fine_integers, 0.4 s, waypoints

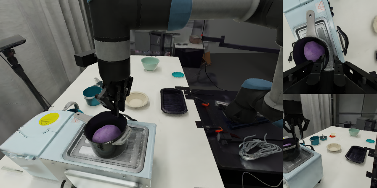R 647 279 296, 3 6 -100, -47 -88 -7, 21. Camera 575 564 564, 1 -80 -60, -100 -1 0
64706,27948,29589,-29849,7524,-240,2105

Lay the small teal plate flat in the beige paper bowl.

64554,27549,32626,-30642,7338,-58,2697
